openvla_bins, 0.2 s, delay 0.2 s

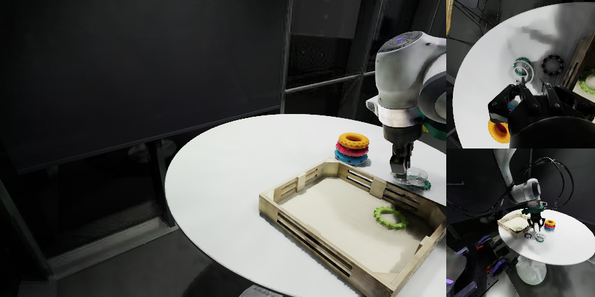R 478 55 650, 41 77 50, -58 64 -51, 38. Camera 436, -5 -88 -47

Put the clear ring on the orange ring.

132 135 132 129 128 127 113
